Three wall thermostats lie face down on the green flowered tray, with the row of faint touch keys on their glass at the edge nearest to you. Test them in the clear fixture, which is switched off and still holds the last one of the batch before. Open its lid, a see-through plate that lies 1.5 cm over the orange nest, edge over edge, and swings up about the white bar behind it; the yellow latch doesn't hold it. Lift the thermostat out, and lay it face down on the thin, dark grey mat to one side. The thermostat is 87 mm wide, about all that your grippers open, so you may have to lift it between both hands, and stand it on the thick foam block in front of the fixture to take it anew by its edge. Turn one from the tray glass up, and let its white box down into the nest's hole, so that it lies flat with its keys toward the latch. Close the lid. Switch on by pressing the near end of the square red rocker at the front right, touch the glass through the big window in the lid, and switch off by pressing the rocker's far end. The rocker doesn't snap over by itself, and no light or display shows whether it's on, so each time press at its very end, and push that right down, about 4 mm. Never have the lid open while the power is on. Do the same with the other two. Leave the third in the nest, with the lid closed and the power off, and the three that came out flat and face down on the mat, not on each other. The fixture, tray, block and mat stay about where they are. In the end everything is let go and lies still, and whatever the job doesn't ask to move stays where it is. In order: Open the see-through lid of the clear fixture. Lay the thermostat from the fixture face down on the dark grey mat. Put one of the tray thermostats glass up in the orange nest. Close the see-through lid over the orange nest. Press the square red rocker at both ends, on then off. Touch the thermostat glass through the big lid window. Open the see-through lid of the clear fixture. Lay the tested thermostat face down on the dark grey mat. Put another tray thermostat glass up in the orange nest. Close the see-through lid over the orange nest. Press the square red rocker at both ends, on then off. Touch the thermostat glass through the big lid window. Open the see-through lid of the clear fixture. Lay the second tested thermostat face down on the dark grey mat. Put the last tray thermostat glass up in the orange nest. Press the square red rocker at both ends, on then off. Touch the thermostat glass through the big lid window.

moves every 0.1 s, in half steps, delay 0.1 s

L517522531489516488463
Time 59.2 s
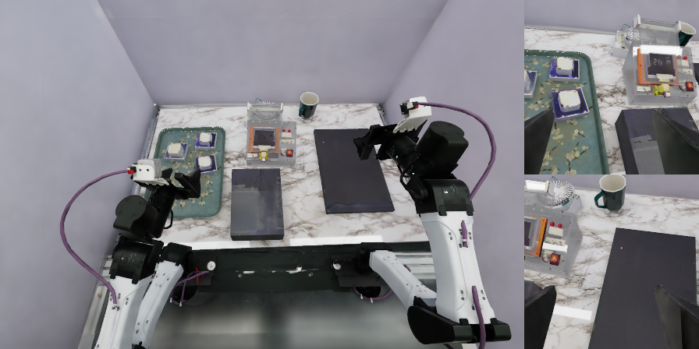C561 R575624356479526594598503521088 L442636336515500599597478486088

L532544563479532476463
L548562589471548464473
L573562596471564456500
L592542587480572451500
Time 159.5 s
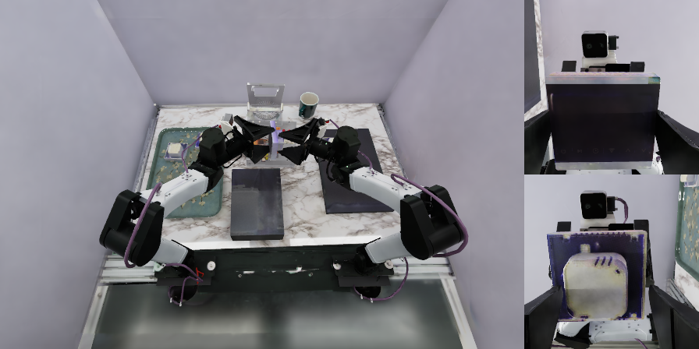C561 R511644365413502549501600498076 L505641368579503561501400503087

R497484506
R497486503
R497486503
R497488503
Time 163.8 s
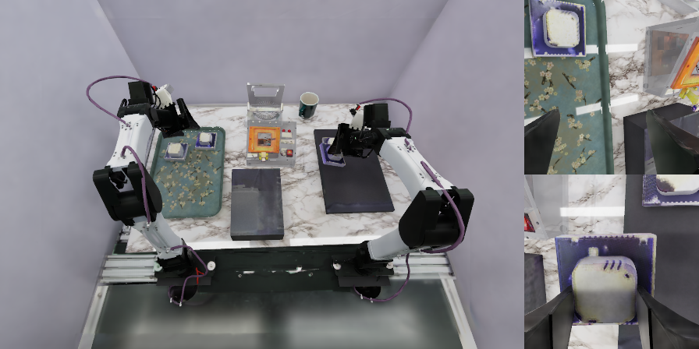C561 R570674377477579556597523506051 L426664395533571563591459498076

R586604506498508448490 L367584517482506570500
R561610502499506466490 L370584517484506569500
R541600504501506480490 L399592507485504552500
R528588507504506486490 L428598500487504539500
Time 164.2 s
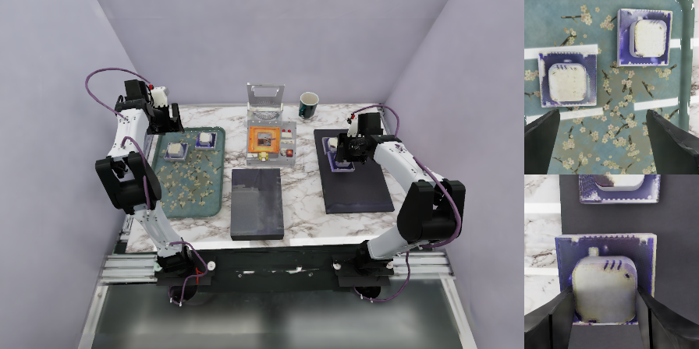C561 R578689376492584554600505506051 L408674400509580560599490497076

R523564511505506490490 L458606498490502522500
R521548511506506492490 L479618492489502512500
R519538507506506495490 L489600491490500504500
R518538502503506494490 L495572491491500502500
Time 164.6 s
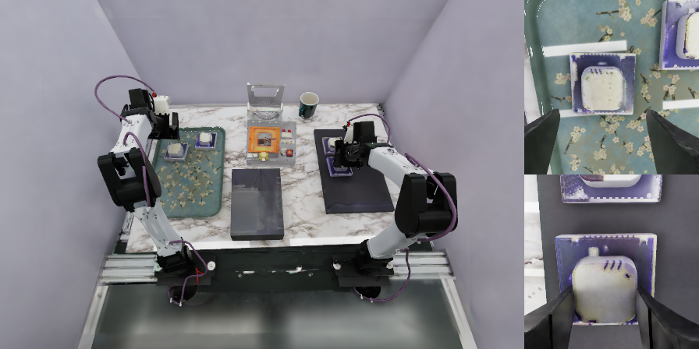C561 R578695378494583556600503507051 L403685400502581558600500496076

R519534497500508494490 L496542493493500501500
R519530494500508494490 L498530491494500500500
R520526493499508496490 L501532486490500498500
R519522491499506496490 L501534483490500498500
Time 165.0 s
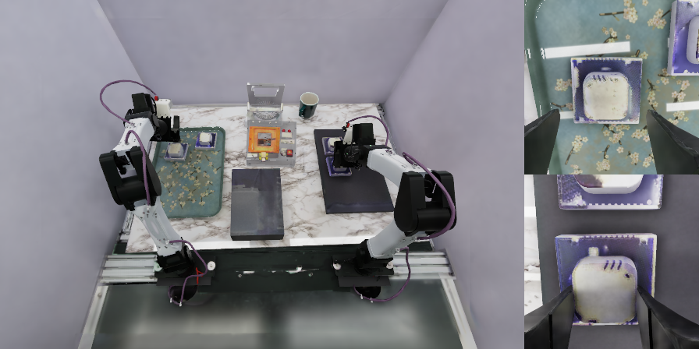C561 R579697379494582557600503507051 L402686402501580560600501496076

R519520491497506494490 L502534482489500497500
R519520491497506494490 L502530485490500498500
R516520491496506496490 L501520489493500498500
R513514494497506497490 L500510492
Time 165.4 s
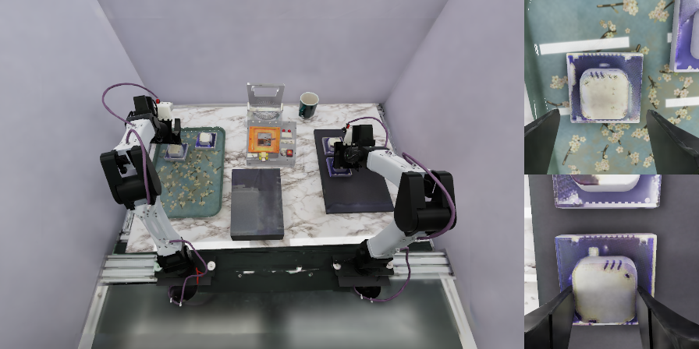C561 R579698378495582557600502506051 L403690400502582557600500496076

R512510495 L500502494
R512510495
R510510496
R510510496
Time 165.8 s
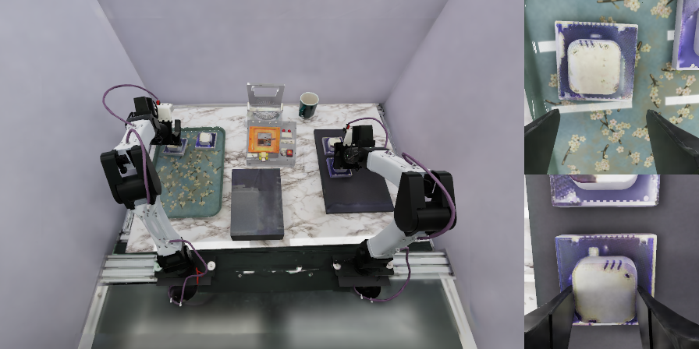C561 R579698378495582557600502506051 L402690400502582557600500496076

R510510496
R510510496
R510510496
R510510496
